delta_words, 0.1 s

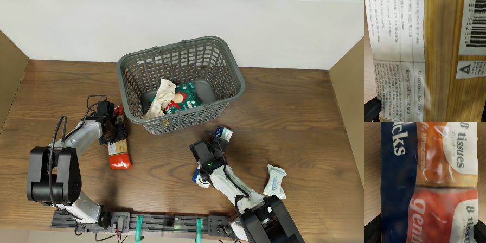R 132 857 190, 23 87 43, 89 -1 -46, 62. L -290 876 285, -5 99 15, 97 1 25, 77. Camera 893, 0 93 38, 100 0 0

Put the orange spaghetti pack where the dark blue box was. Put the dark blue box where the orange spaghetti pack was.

R left 2 up 27 near 1 tipaway 0 close 7 L right 1 up 16 away 2 tipaway 0 close 7
